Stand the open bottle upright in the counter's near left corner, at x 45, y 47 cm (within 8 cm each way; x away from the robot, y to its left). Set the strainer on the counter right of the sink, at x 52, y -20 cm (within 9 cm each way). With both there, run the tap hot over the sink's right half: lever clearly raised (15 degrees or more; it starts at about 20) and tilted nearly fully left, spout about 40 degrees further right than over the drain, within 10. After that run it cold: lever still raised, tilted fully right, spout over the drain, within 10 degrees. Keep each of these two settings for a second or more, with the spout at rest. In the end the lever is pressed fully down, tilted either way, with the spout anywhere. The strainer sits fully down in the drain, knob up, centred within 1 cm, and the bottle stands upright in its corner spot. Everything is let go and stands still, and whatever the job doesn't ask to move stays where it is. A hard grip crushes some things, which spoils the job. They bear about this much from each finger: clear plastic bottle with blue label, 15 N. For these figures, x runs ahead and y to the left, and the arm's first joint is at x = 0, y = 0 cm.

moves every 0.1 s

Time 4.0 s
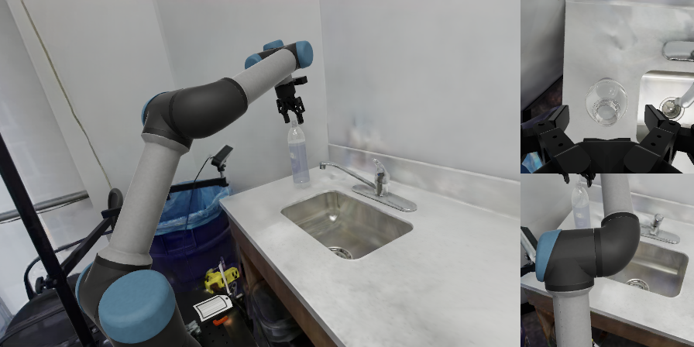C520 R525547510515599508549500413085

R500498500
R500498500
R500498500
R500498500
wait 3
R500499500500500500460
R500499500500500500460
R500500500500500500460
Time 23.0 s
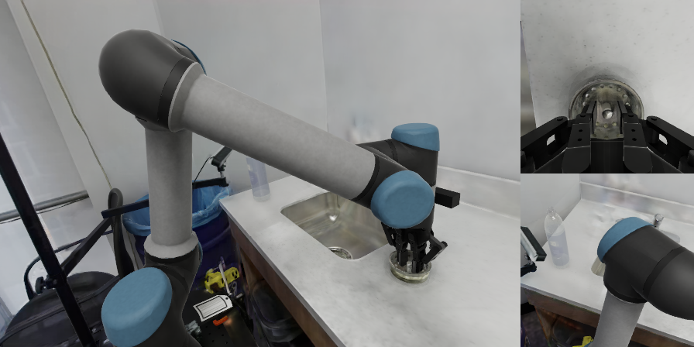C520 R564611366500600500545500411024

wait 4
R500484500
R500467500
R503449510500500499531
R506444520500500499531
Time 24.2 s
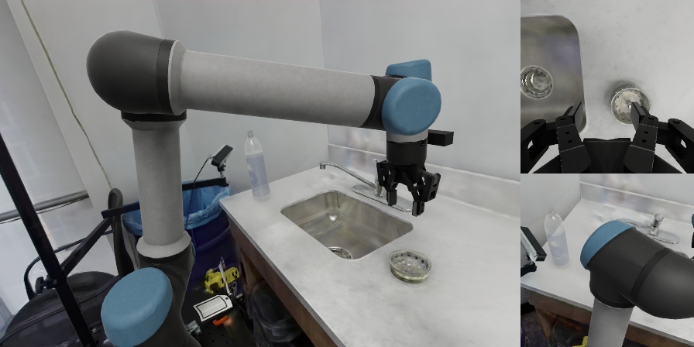C520 R569581383500600500540500408055

R508472532
R503488514
hold
hold
R503498507
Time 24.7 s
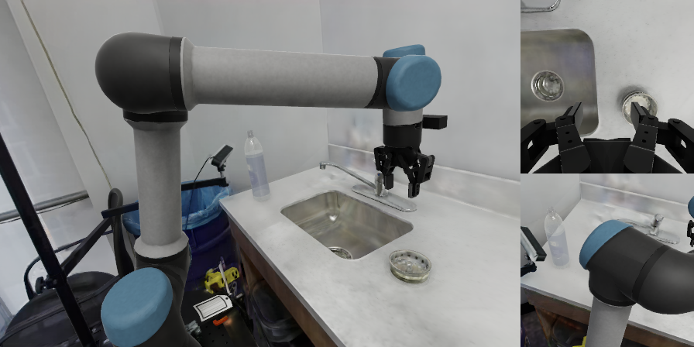C520 R570576389500600500540500408055

R511492525
R520486552
R525482577
R522482594
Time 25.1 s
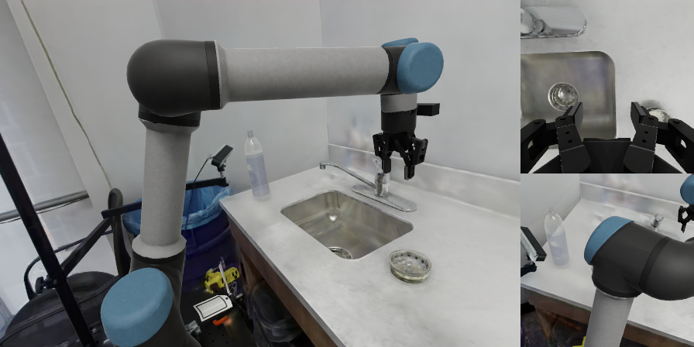C520 R577571408500600500540500408055

R515484600
R506487597
R499492581
R496496554
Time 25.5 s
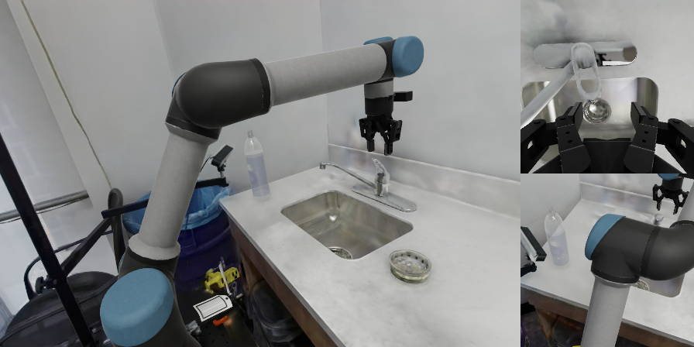C520 R579566441500600500540500408055

R497499524
R499500506
hold
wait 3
R501507501
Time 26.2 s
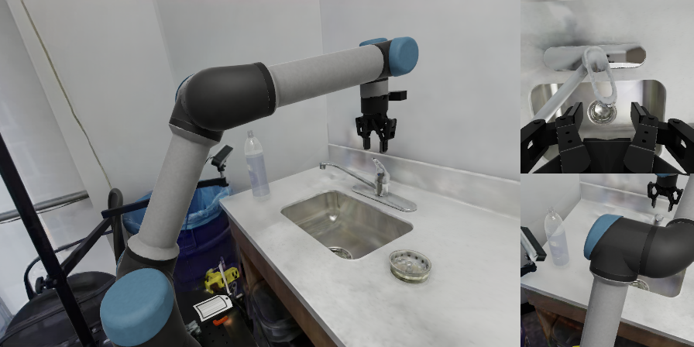C520 R579566445500600500540500408055

R501512501
R502517502
R501517502
R501515502
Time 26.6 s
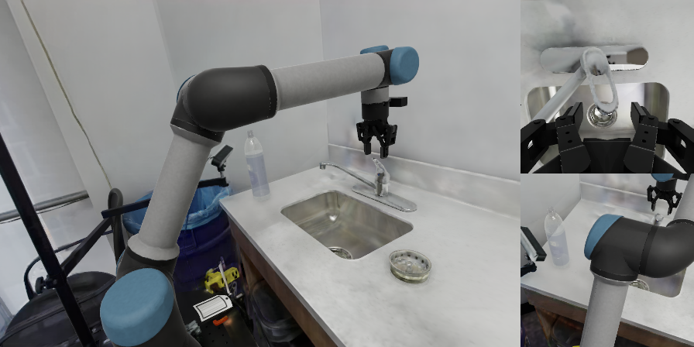C520 R579571445500600500540500408055

R500515502
R500516503
R499517503
R497512507
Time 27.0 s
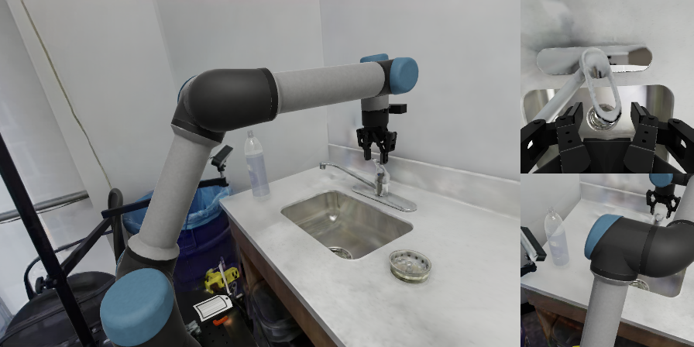C520 R579576446500600500540500408055

R495507511
R493502515
R493499516
R493498516
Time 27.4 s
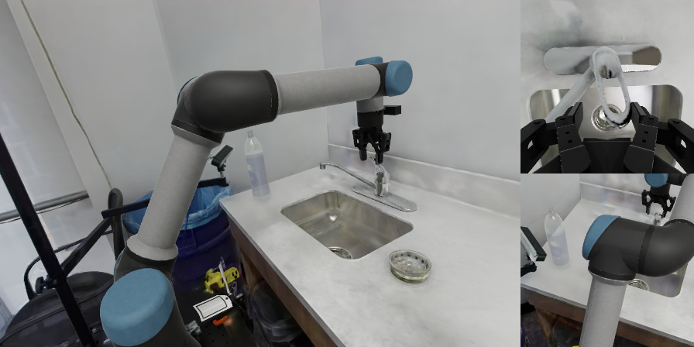C520 R577577450500600500540500408055

R496499512
R496500512
R495501513
R494501514
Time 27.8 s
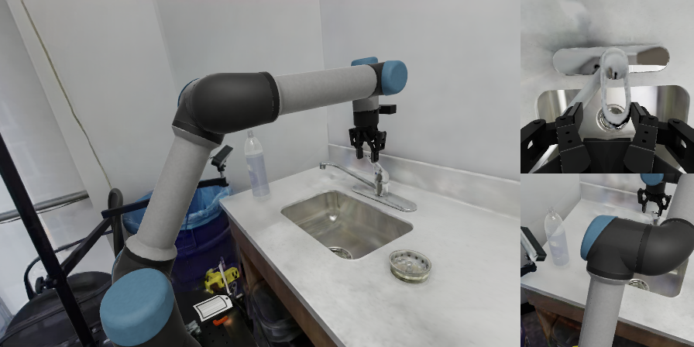C520 R575576455500600500540500408055

R495501513
R496501513
R496502513
R496503512
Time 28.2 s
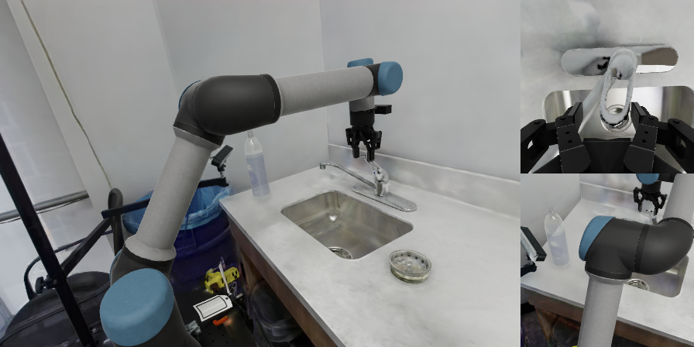C520 R574577459500600500540500408055

R497503510
R497502509
R498501508
R497501507
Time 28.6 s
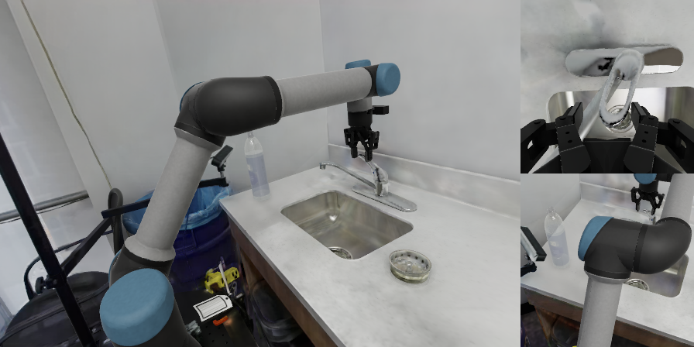C520 R574577461500600500540500408055

R498501506
R497501506
R498495501
R499490496
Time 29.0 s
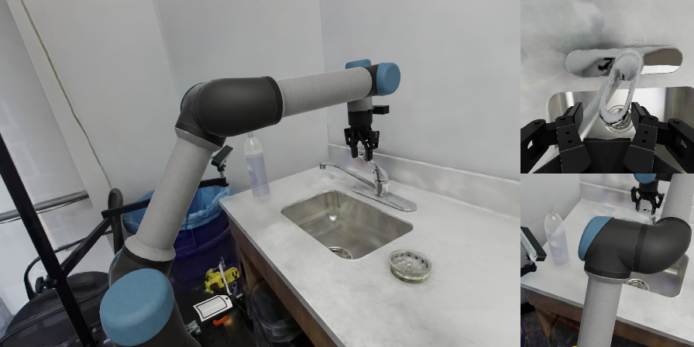C520 R574577461500600500540500408055

R500477497500506500500
R500467499500514499500
R500474501500512499500
R499489500501505500500
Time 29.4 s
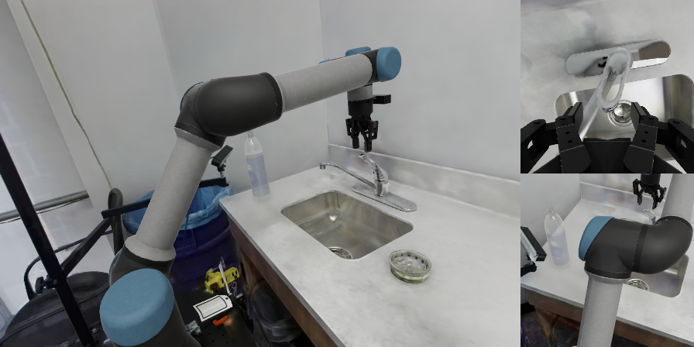C520 R574569460500600500528500404055

R499497500
R500497500
R500497500
R500497500
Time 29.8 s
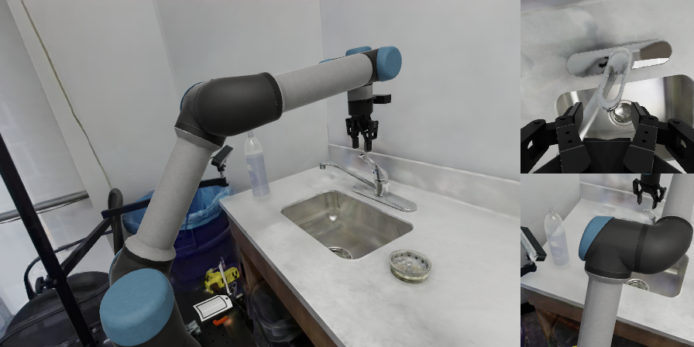C520 R574568460500600500529500404055

hold
hold
R494499502500506500500
R489500504500512500500
R486501505500515500500
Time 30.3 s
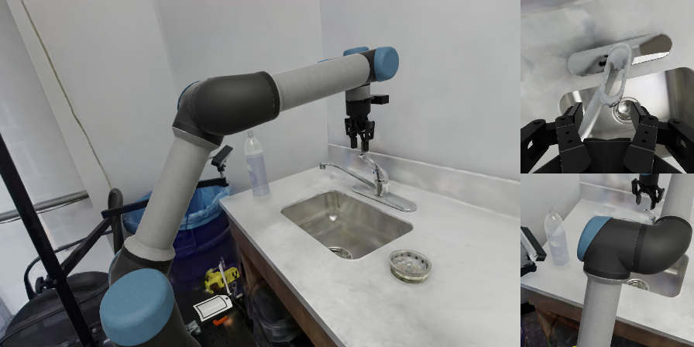C520 R572568461499600500520500402055

R486501506500515499500
R485500506500515500500
R485500506500515500500
R485503506500514500500
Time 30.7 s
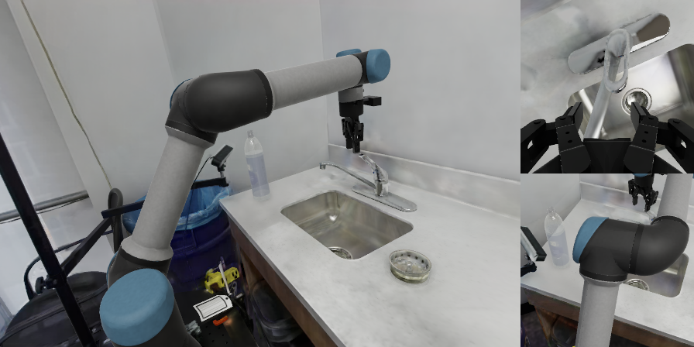C520 R567569463500600500501500400055

R485506506500512500500
R485507506500512500500
R490504504500508500500
R490504504500508500500
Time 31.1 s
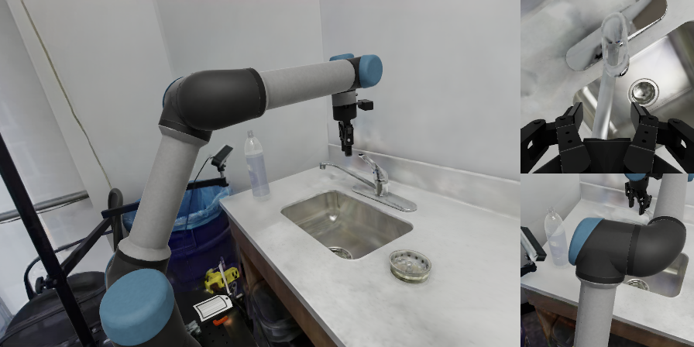C520 R562571464500600500488500401055

R489505505500509500500
R485507506500512500500
R489505504500508500500
R493508502500505500500
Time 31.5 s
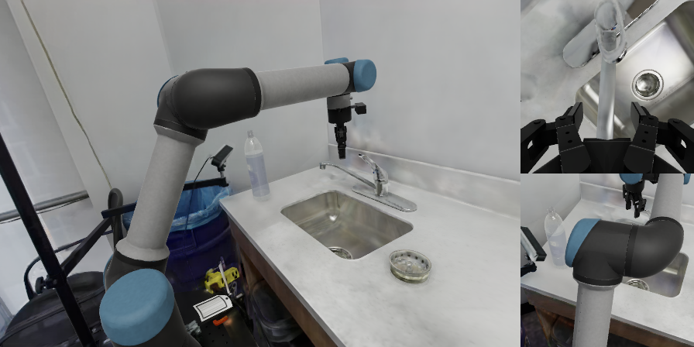C520 R558573466499600500477500403055

R496512502
R496516502500503499500
R496515502500503499500
R496515501500504500500
